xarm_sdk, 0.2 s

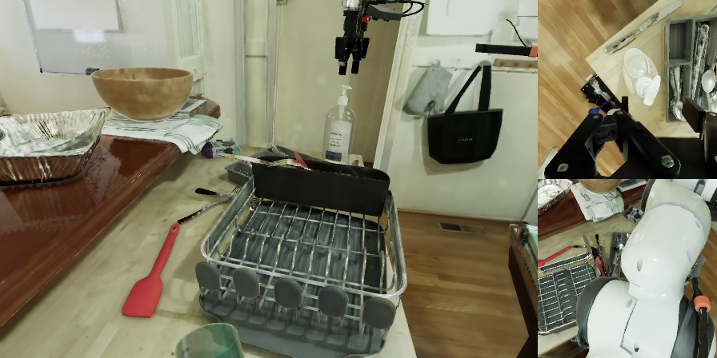R 593 -422 311, 0 2 -100, 35 94 2, 60. Camera 384 611 454, 37 -82 -45, -91 -42 3
arm.set_servo_cartesian([593.4, -421.8, 311.4, 178.8, -0.3, 159.7])
arm.set_gripper_position(597)

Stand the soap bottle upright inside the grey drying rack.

arm.set_servo_cartesian([597.4, -426.3, 311.7, 180.0, -0.2, 159.7])
arm.set_gripper_position(599)
